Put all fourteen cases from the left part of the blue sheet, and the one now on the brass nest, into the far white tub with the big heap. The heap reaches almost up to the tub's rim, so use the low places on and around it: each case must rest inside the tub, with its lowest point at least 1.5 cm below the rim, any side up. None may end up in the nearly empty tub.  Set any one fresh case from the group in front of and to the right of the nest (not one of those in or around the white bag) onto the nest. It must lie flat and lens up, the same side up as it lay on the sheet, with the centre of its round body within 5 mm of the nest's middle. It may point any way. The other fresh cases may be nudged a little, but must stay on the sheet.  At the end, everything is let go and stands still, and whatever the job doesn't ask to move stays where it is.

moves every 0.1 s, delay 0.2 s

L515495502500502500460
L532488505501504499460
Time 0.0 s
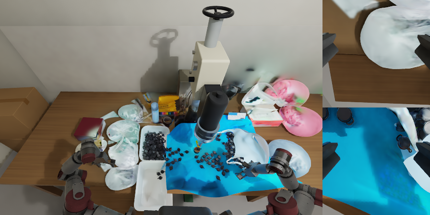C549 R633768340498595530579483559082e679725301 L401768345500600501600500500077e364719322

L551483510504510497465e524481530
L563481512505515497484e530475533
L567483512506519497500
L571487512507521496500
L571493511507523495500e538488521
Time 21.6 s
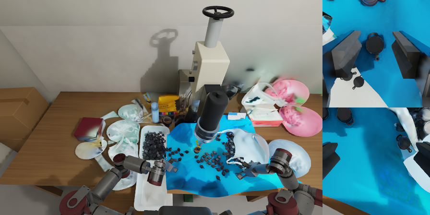C549 R633768340498595530579483559082e679725301 L516776349523593530580500440036e437715335

L499507500
L499514500
L499513500
L499509499
L499506500e498496503
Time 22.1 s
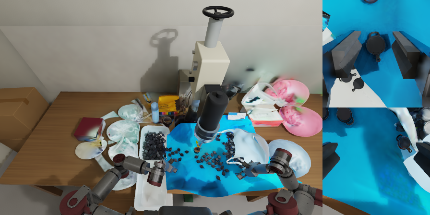C549 R633768340498595530579483559082e679725301 L516780349523593530580500440036e436715335

L499504500e498493503
L499501502500501501475
L500501501500500501475
L500500500500500500485
L500500500500500500489
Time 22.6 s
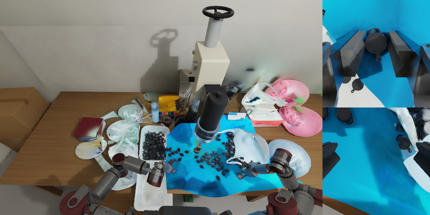C549 R633768340498595530579483559082e679725301 L516782349522593530580500440023e435714335

L500500500500500500489
L500500500500500500489
L499490502
L499479503
L495479525
L490483545
L475490555
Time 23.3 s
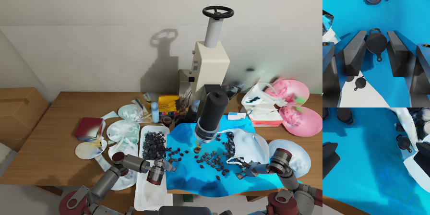C549 R633768340498595530579483559082e679725301 L515776353522593530579501438023e433712337

L464497557500497499490
L453500553500496499490
L447500547
L445500545
L444500543499497500490
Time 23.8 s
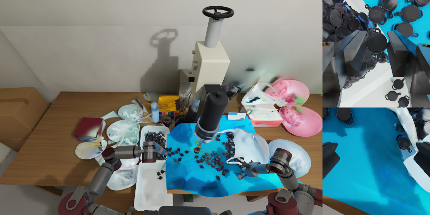C549 R633768340498595530579483559082e679725301 L494773383522593530580501439023e416708342

L444506543499497500490
L445510542
L460523530
L474534519
L487531508
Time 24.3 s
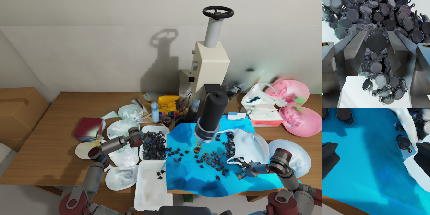C549 R633768340498595530579483559082e679725301 L470778403522593530581500442023e401709342

L496524501
L499516499
L499510499
L500505500500499500514
L500502500500499500514
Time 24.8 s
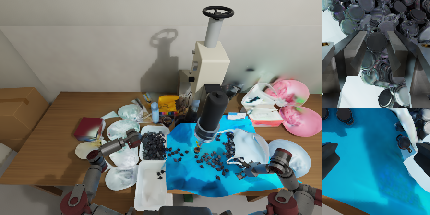C549 R633768340498595530579483559082e679725301 L468789404522593530581500442023e398714340

L500501500500500500511
hold
hold
hold
L500484500500502500500
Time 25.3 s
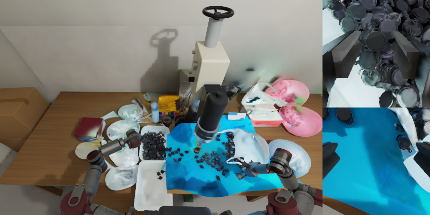C549 R633768340498595530579483559082e679725301 L467790405522593530582500442036e398713340

L501468500500504500500
L514455493501512499500
L524449485501519499500
L538465476501522498500
L550482469501525498500
L552494465500527499500
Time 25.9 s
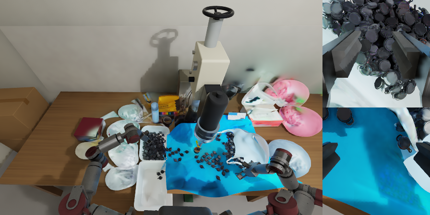C549 R633768340498595530579483559082e679725301 L479770396531592523560500420036e402706343

L550498466500527498500
L551499465500526498500
L552500464500526498500
L555500462500526498500
L557500460500524499500
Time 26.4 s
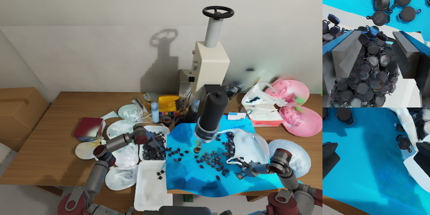C549 R633768340498595530579483559082e679725301 L503770379540591506516499401036e414704343

L549505466500517499500
L541511472500512499500
L523515483500506500500
L509517491
L502511497
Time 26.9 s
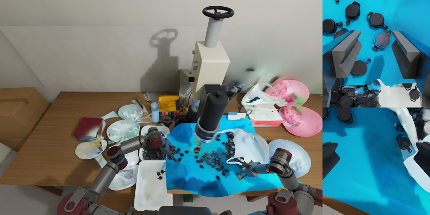C549 R633768340498595530579483559082e679725301 L525774363542591494487500401036e431704340

L501504499
hold
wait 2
L500506500
L499513501
L499513501
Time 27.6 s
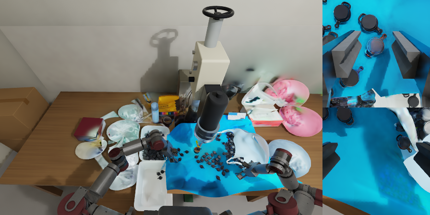C549 R633768340498595530579483559082e679725301 L525777363542591494488500401036e432706339

L499510500
L500506500
L500504500
L500502500500500500475
L500501500500500500475
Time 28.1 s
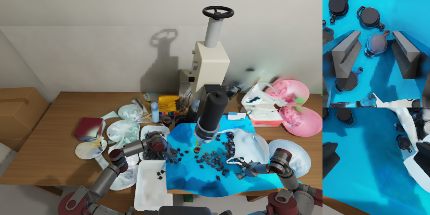C549 R633768340498595530579483559082e679725301 L525781363542591494488499401036e432708339

L500501500500500500485
L500501500500501500489
L500500500500500500489
L500500500500500500489
hold
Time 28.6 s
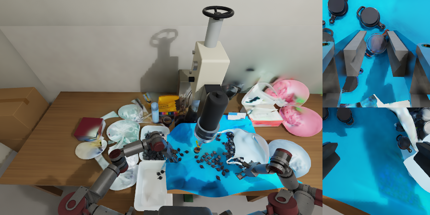C549 R633768340498595530579483559082e679725301 L525782363542591494487500401023e432708339

hold
L499490501500499500490
L497481503
L483479521501493499490
L470481537501487498490
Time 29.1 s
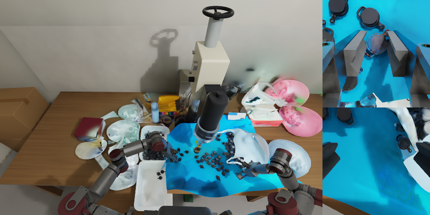C549 R633768340498595530579483559082e679725301 L524778365542591495490499401023e428707340

L461490548501483498490
L458497552501479498490
L456500553501476498490
L455500552501475498490
L455501552501475498490
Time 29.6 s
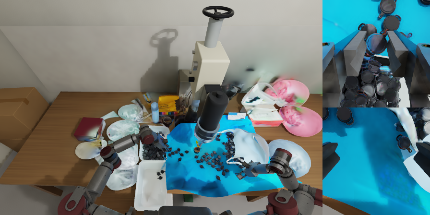C549 R633768340498595530579483559082e679725301 L506774387544589510523500403023e417707342

L456501552501476498490
L460514547501478498490
L463526543501480499490
L476536526501486500490
L489539511501491499490
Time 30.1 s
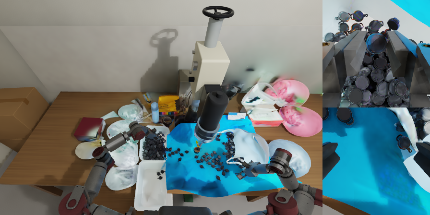C549 R633768340498595530579483559082e679725301 L486779414538587530562500422023e408710342

L496532502500496500490
L498523499
L500514499
L500509499
L500505500500500500514
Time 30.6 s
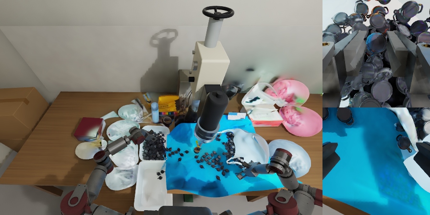C549 R633768340498595530579483559082e679725301 L482793417536587534569500428023e407716340

L500502500500500500514
L501500500500500500511
hold
hold
hold
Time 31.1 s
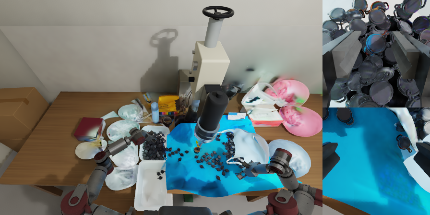C549 R633768340498595530579483559082e679725301 L482794417536587534569500428036e407716340

hold
L500483501
L500467501500499500500
L509450496501497499500
L516440491501495500500
L535455481501495500500
L552473472501494500500
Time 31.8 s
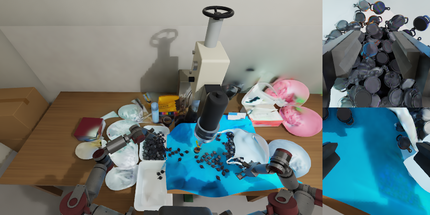C549 R633768340498595530579483559082e679725301 L487774414534587536574499433036e412711341

L559489465501495501500
L562495464501495501500
L563499463500496500500
L563500462501496500500
L554505467501497500500
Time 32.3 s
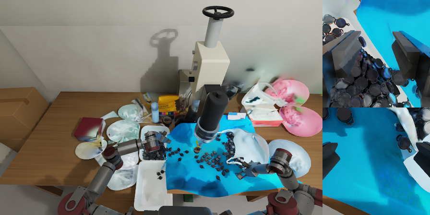C549 R633768340498595530579483559082e679725301 L514769397529587540582499442036e429706340

L546510471500499501500
L527515483
L512516492
L502511498e499501500
L500504499e497498502
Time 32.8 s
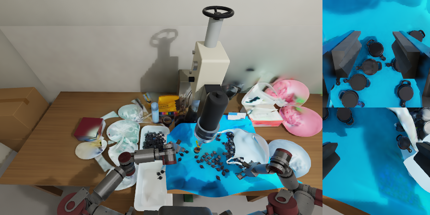C549 R633768340498595530579483559082e679725301 L532776385527587541584500445036e447705332

hold
hold
hold
L500506500
L501513500
L500513499
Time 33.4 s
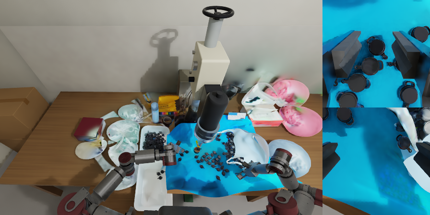C549 R633768340498595530579483559082e679725301 L533777385527587542584500445036e447706332

L500509499e496501502
L500506500e496497503
L499503501
L499502501501500499475
L500502500500500499475
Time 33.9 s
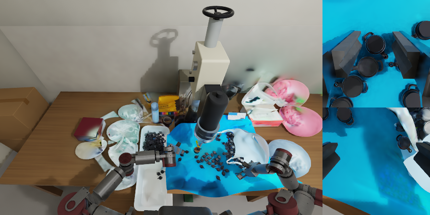C549 R633768340498595530579483559082e679725301 L532781385527587542584501445036e447707332

L499502500500500500485
L499501500500500500490
L500500499500501501489e500495501
L500500500500500500489e501495501
hold
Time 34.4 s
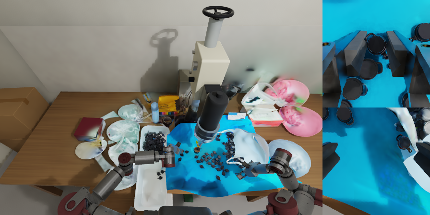C549 R633768340498595530579483559082e679725301 L533781386528586542583500445023e446706333

L498491501
L496483501
L478480511499500501490
L461482519
L448489526498500501490
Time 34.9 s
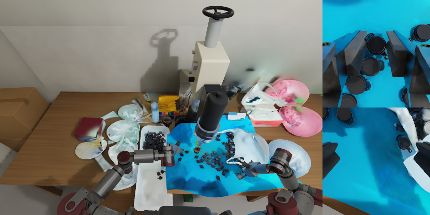C549 R633768340498595530579483559082e679725301 L527775388527587541583500444023e439704336

L442496529497500502490
L440499530497499502490
L440500528497500501490
L440501528497500501490
L440501528497499502490
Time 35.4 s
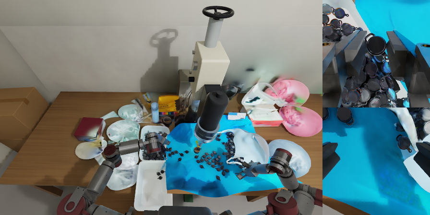C549 R633768340498595530579483559082e679725301 L501773402525589537582501442023e422702342

L446512525497499501490
L451523523497499501490
L468531514497499501490
L486534506
L495528501
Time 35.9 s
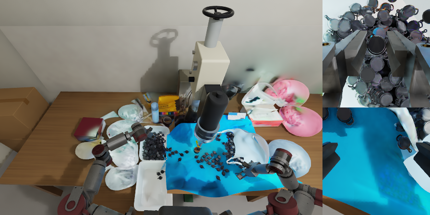C549 R633768340498595530579483559082e679725301 L474783415522592532582500442023e408705343

L499520499
L501512499
L502508499
L501504499500500500515
L501502499500500500515
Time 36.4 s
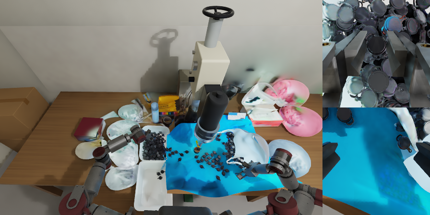C549 R633768340498595530579483559082e679725301 L474791415523592532582500442023e408709342

L501501500500500500511
L501499500
hold
hold
hold
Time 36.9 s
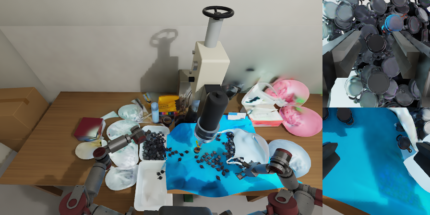C549 R633768340498595530579483559082e679725301 L473792415522592532582500442036e408709342

hold
hold
L500486500
L500473500500502500500
L507457497501507499500
L514447493501511498500
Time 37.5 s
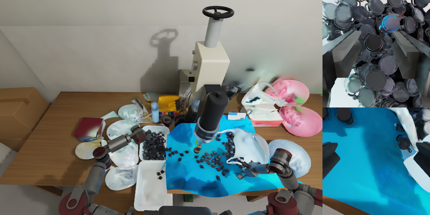C549 R633768340498595530579483559082e679725301 L474787414523592531581500441036e408707343

L530458484502514498500
L544472475502516498500
L551487470501518498500
L554496468501518498500
L554500467501518498500
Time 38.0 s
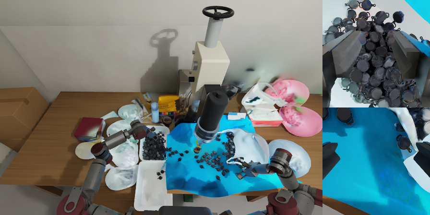C549 R633768340498595530579483559082e679725301 L493769402534591525559500419036e412700344

L554500467501518498500
L554501467501516498500
L554502467501515498500
L544507472501510499500
L534512478500506499500
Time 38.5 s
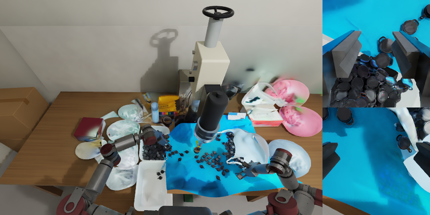C549 R633768340498595530579483559082e679725301 L520770385544589515532500405036e424701342

L518515488500503500500
L507516495
L502510499
L500503499
hold
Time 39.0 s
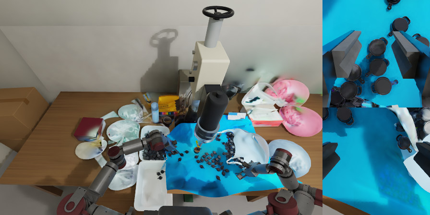C549 R633768340498595530579483559082e679725301 L527776380544589513529499404036e431703340

hold
L500508500
L499515499
L499513499
L499509500
L500506500
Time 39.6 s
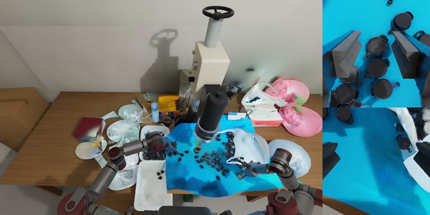C549 R633768340498595530579483559082e679725301 L527780380545589513529499404036e431705340

L500504499
L500502499500500499475
L500502500500500499475
L499502501500500500485
L499500500500500501489
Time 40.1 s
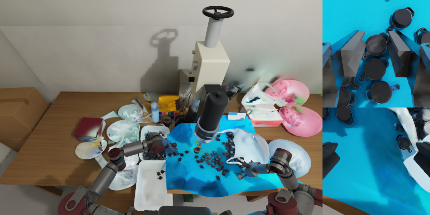C549 R633768340498595530579483559082e679725301 L528782379545588513529499404023e431707339

L500500500500500500489
L500500500500500500489
hold
L498491500
L496481501
L476479505500497501490
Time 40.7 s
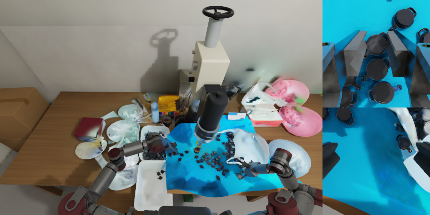C549 R633768340498595530579483559082e679725301 L527780380545589513529500404023e427706341

L455481509500495502490
L441490513499493502490
L435497515499491503490
L432500514499490504490
L433500514499489503490
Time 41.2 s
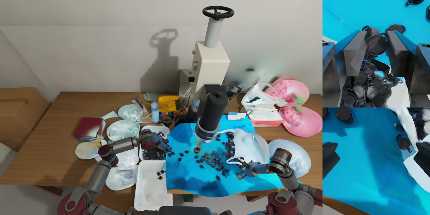C549 R633768340498595530579483559082e679725301 L502773385539590516540499408023e410704343

L434506513499490503490
L435512512498491503490
L454522509499494502490
L471530505499496502490
L486527501
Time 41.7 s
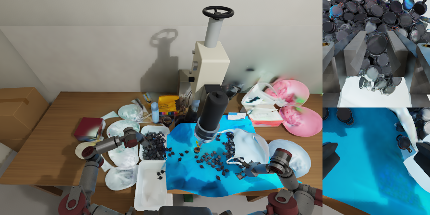C549 R633768340498595530579483559082e679725301 L473780391532593520553500415023e393707341

L496521500e499515495
L500514500e501512496
L500510498
L500505499500500500514
L500502500500500500514
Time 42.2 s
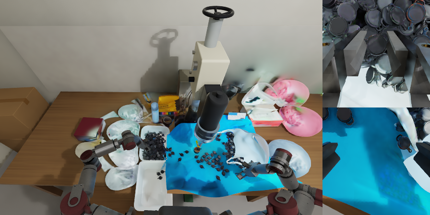C549 R633768340498595530579483559082e679725301 L470788391531593520554500416025e390712339

L500500500500500500511
hold
hold
hold
L500486500
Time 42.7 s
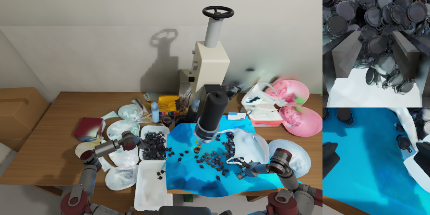C549 R633768340498595530579483559082e679725301 L470788391531593520554500416036e391710339

L501472500500499500500
L513460497501497500500
L524453493501497500500
L542466485501497499500
L555482480501496499500
L560493477500497500500
